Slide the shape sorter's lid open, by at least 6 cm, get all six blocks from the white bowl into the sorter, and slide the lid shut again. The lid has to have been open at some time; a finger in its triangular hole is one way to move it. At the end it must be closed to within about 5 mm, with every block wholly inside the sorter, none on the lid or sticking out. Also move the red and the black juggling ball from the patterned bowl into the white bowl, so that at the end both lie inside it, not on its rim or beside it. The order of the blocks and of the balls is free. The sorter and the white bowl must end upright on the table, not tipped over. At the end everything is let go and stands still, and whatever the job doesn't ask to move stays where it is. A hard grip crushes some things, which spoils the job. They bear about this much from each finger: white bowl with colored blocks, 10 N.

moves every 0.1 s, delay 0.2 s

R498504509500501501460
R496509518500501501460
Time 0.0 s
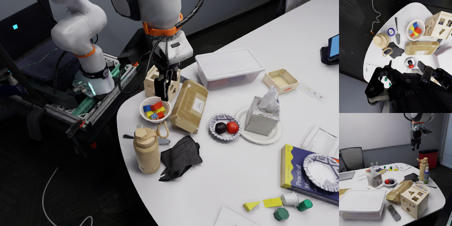C551 R497617363507600502531496595087e405527441

R494515530500502502460
R492517540500502502460
R491516543499503501460
R489516545498503501460
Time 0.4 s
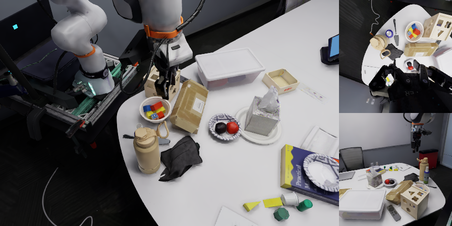C551 R496620368505600504532495595058e404527442

R487516546498503501460
R486517546497503501467
R488511533497502500477
R488511533497502500487
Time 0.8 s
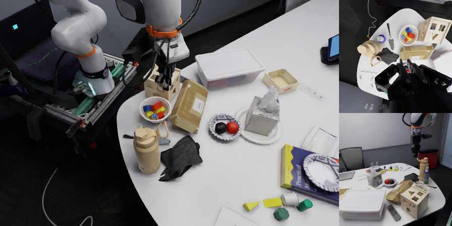C551 R494627382502600506535494594013e400527446

R488512535497503501500
R488515540497503501500
R491511531497502501500
R491512533497502500500
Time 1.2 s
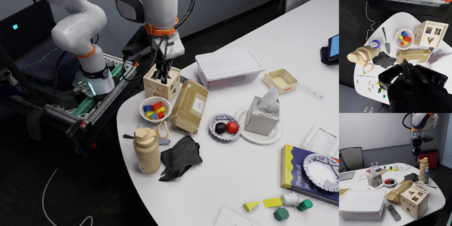C551 R491632392500600506537494593000e395527449

R490513534497503500500
R489516540497503501500
R491511532498502500500
R492511534498502500500
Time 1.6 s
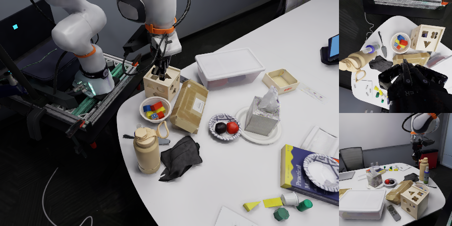C551 R489637402497600505539496592000e392528451

R492512536498503500500
R491515542499504500500
R493511534499503499500
R493513535500503499500
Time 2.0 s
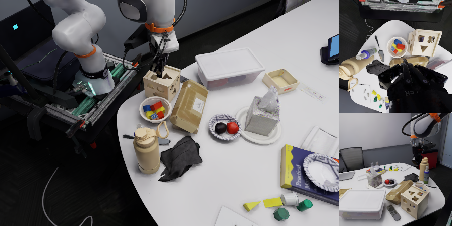C551 R486642411494600504540498592000e389529453

R493515537500503499500
R492518543500504499500
R494513534500503499500
R494516534500503499500
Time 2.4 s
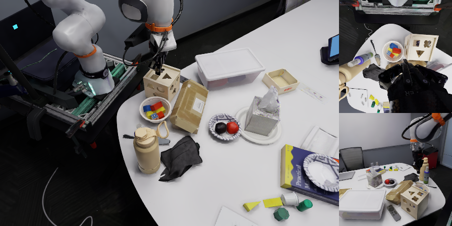C551 R484646419493600504541499591000e387529454

R494518534500504499500
R494520536500504499500
R495516531500503499500
R496515527500503499500
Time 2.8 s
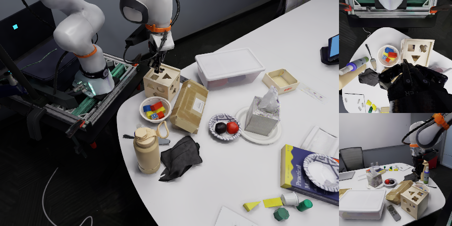C551 R482653430491600505543499590000e386529455

R497513523500503499500
R497513521500503499500
R498512519
R499511517
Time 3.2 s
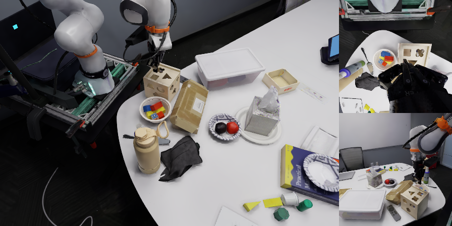C551 R480657436491599505545500590000e386529455

R500508514
R501507513500502500500
R501506513
R501507513
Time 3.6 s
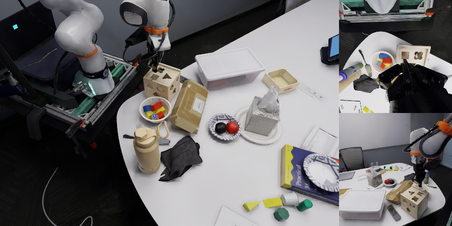C551 R479660439491599504545500589000e387529455

R501508514
R501506512
R501504510
R501502507
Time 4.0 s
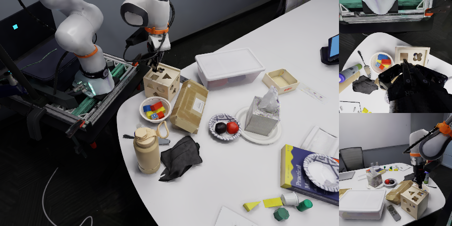C551 R479661441490599504545501589000e388529455

R501502506
R502501506
R501501505
R501501504
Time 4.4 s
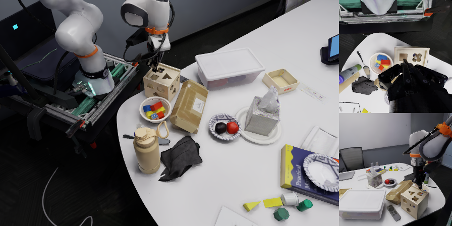C551 R479662442491599505546500589000e388529455

R500500502
hold
hold
hold
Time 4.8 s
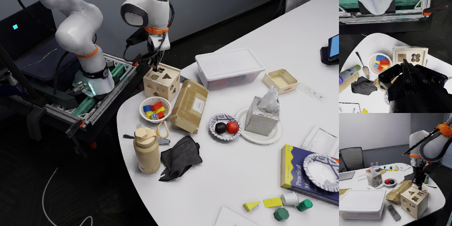C551 R479662443491599505546500589000e389529454

R500515498
R500529496
R499529496
R498532498
R499532500
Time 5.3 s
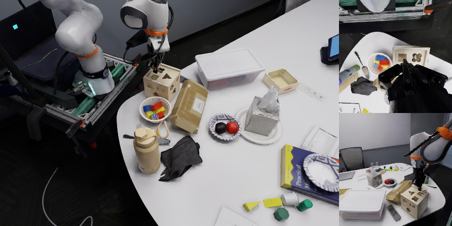C551 R479667443493600504547500588000e392528454

R500524500
R499517500
R507508496
R515502492
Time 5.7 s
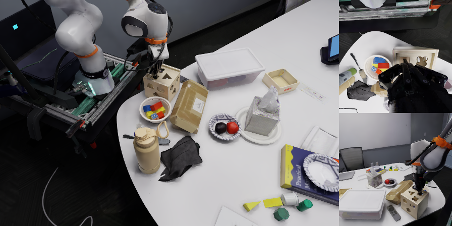C551 R478674443492600504547500588000e400527452

R528499485
R538497478
R532499478
R533500476500497502500
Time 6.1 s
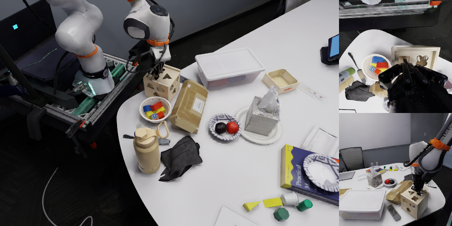C551 R483674442493600505548499588000e406527451

R533501475500497503500
R528499478500497503500
R521497481500497503500
R512486485500497503500
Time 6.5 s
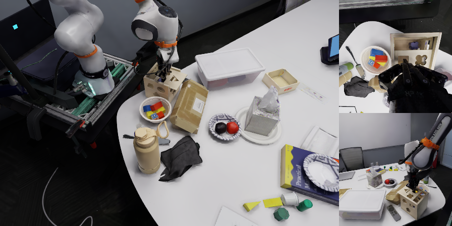C551 R492674438494600505549499587000e413527449

R506476487500496504500
R498473491500496503500
R491473493499497503500
R475479500499497502500
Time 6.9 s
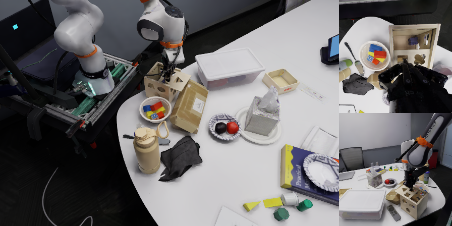C551 R495672437493600506548498588000e415527448

R462485507499497502500
R461490508499497502500
R458493513
R457495515
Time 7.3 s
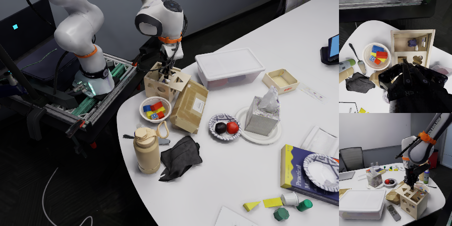C551 R490668439492600505547500588000e407527450

R464506513
R471515509
R482519505
R490521502
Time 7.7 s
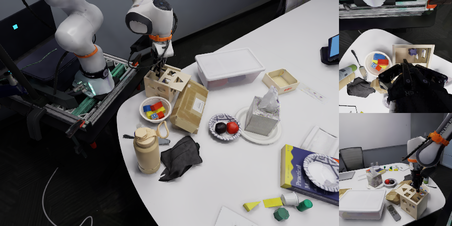C551 R480670443490599505546500589000e400527452

R502515497
R511509494
R522503489
R529499484
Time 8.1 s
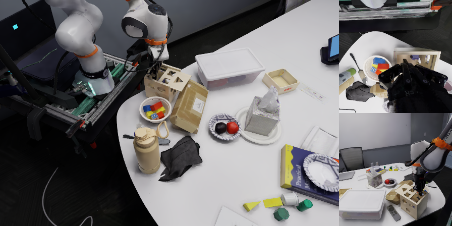C551 R478675443491600504546500589000e402527452

R531498481
R525500481
R520501481
R518501482
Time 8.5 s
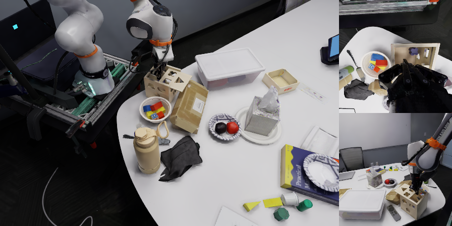C551 R485674441493600505547499588000e408527450

R516500482
R515499482
R512499483
R511499483500498502500
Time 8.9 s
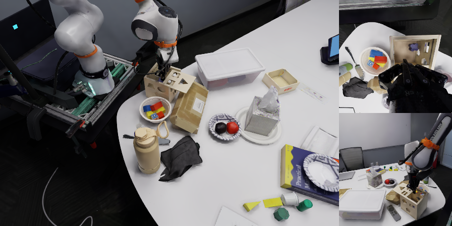C551 R490674440493600505548499588000e412527449

R511499483500498502500
R511499482499498502500
R508500483499497503500
R506500485499497503500
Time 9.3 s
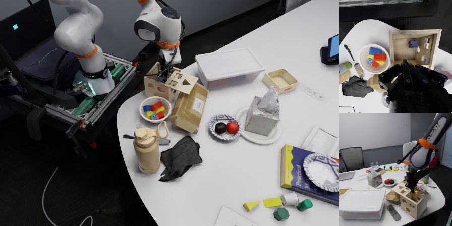C551 R492674439493600506548498588000e415527448

R503500486499497503500
R502499487499497503500
R501499487499497502500
R500498487499498502500
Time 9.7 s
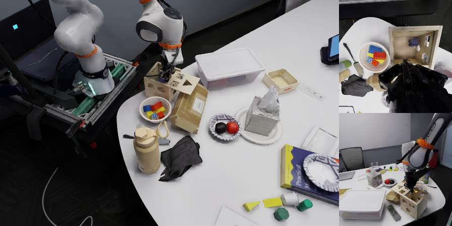C551 R494675438493600506548498588000e416527448

R500499489500498502500
R499499492
R500499496
hold
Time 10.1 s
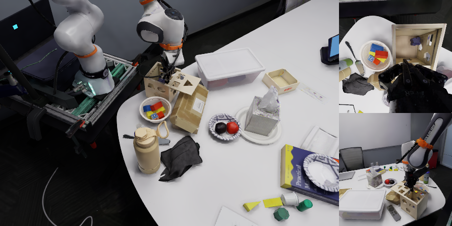C551 R494674435492600505546500589000e417527447

hold
hold
hold
R497490502
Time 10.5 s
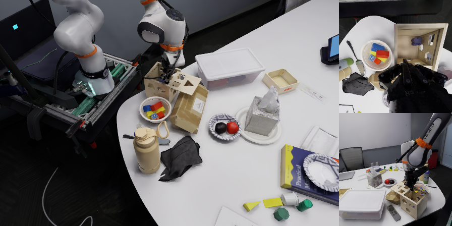C551 R494674434490599505546500589000e417527447

R495481504
R495470504502496500540
R496463503504491499540
R497462499507485498538
R498465497509481497529
R495475492512479496519
